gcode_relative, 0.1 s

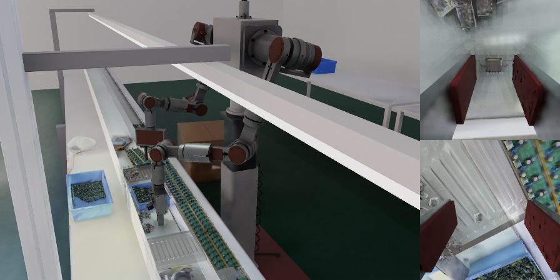R 360 -291 113, 0 1 -100, -85 52 0, 55. L 440 164 21, 0 -1 -100, -12 -99 1, 28. Base. Camera 758 1536 886, -34 -87 -34, -93 37 0

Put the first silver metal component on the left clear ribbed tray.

T1 G91 G1 X0.0 Y0.0 Z0.0 A0.0 B0.0 C0.0 S55.5
T2 G91 G1 X0.0 Y0.2 Z-1.2
